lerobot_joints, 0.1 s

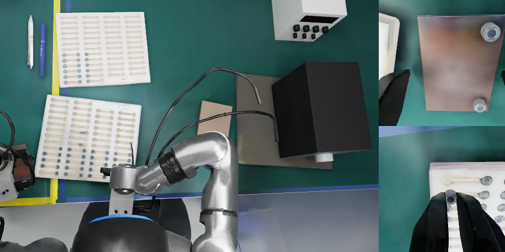R joints -90 -24 93 -31 -11 33 72, 148 13 55, -1 0 -100, 12 99 -1, 8. L joints -58 91 -72 8 52 -59 -25, 195 285 18, -1 -1 -100, -17 99 -1, 72. Camera 143 -6 846, 17 -18 -97, -4 -98 17
{"right_j1.pos": -90.1, "right_j2.pos": -23.8, "right_j3.pos": 92.8, "right_j4.pos": -30.9, "right_j5.pos": -10.6, "right_j6.pos": 32.6, "right_j7.pos": 72.3, "right_grip.pos": 10, "left_j1.pos": -58.5, "left_j2.pos": 91.0, "left_j3.pos": -71.9, "left_j4.pos": 7.6, "left_j5.pos": 52.0, "left_j6.pos": -59.3, "left_j7.pos": -24.7, "left_grip.pos": 88}

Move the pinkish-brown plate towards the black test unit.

{"right_j1.pos": -90.1, "right_j2.pos": -23.8, "right_j3.pos": 92.8, "right_j4.pos": -30.9, "right_j5.pos": -10.6, "right_j6.pos": 32.6, "right_j7.pos": 72.3, "right_grip.pos": 0, "left_j1.pos": -57.9, "left_j2.pos": 90.6, "left_j3.pos": -72.2, "left_j4.pos": 8.2, "left_j5.pos": 52.7, "left_j6.pos": -58.2, "left_j7.pos": -24.2, "left_grip.pos": 90}
